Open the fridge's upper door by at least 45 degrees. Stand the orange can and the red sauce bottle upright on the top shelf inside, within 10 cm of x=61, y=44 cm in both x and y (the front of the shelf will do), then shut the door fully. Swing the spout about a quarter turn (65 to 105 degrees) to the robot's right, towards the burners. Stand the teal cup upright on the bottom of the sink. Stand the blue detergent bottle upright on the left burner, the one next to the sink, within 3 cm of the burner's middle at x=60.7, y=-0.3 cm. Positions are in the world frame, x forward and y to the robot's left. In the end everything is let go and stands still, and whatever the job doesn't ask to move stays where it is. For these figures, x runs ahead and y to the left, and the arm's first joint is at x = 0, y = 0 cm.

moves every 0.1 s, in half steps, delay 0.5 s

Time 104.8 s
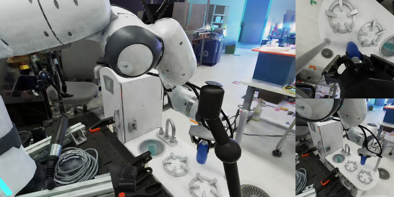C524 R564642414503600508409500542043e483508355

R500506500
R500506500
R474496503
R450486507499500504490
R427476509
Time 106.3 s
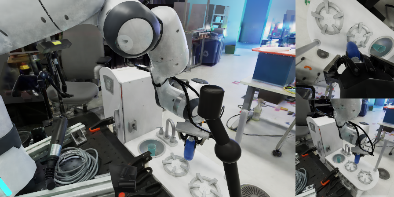C524 R546641419501600508408497540043e482497358

R472512488
R481504495
R482502497
R482502497
R482502497
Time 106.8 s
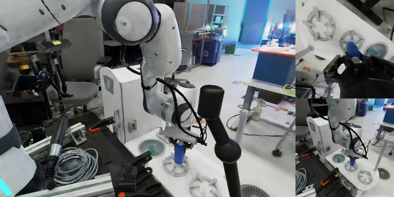C524 R536645415501600508408498540043e481493359

R482502497
R482502497
R482502497501500496540
R482500497501500496540
R482500497499500496540
R484500500499500498536
R485478500501500498528
R490458499500500500519
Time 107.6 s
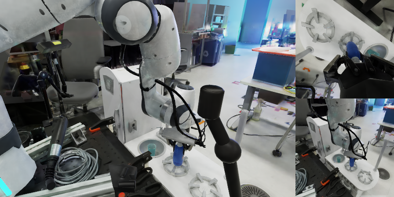C524 R535646415502600508408499540043e481493359

R494420492500500500510
R495388488
R492360485
R484346481
R479380478
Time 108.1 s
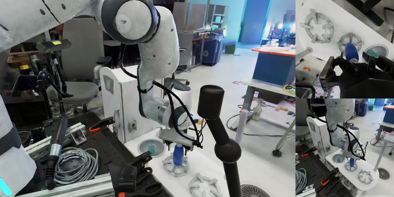C524 R533646415504600508408500540085e480491359

R477420477498500506500
R476460481498500506500
R477484485498500508500
R481492493498500506500
R489490495
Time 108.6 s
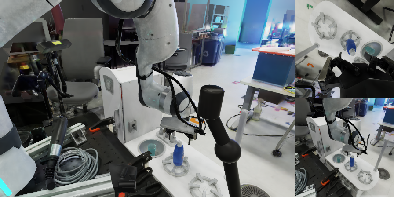C524 R535627415506599509408502540087e478480357

R495488496
R499488498
R501490498
R501494498
hold
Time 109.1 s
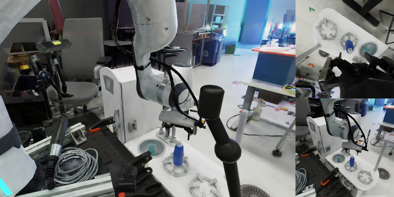C524 R532624413505600508408501540087e476473355

hold
hold
hold
hold
hold
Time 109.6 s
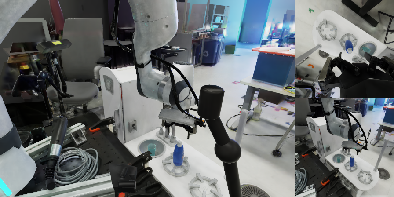C524 R532622412504600508408500540087e476472354

hold
hold
hold
hold
hold
hold
